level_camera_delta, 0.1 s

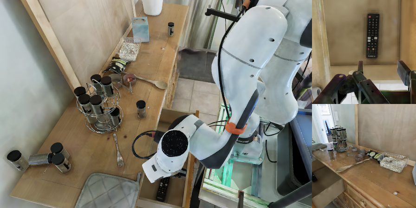R 40 789 296, -3 99 15, 96 7 -26, 57. Camera 1074, 0 77 64, 100 0 0

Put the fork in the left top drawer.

R505429487484495495501
